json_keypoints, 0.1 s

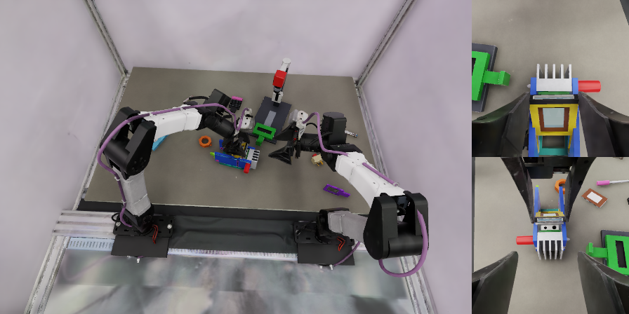R 248 -125 171, 24 94 -25, 97 -25 -2, 68. L 274 -31 111, -19 -84 -51, -98 21 2, 56. Camera -192 -1 869, 49 1 -87, 4 -100 2
{"right": {"points": [220.0, -237.2, 201.3, 205.7, -113.6, 171.9, 291.1, -135.7, 169.7]}, "left": {"points": [296.7, 70.1, 172.2, 236.6, -22.6, 111.8, 311.1, -38.5, 110.2]}}

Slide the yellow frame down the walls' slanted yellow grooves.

{"right": {"points": [220.0, -237.2, 201.2, 205.5, -113.6, 171.8, 291.1, -135.7, 169.6]}, "left": {"points": [296.9, 81.1, 158.6, 243.4, -12.9, 97.8, 304.7, -26.1, 96.6]}}
